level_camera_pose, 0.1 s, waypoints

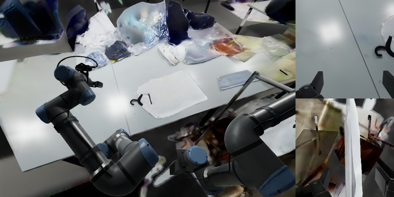R 831 671 252, 1 100 2, -72 -1 69, 70. L -360 656 556, 2 87 49, 100 -1 -1, 88. Camera 1087, 0 82 57, 100 1 0
R708668313501600502428499569070 L410664389502587549600499499088

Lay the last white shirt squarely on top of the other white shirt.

R707672313501600502428500569065
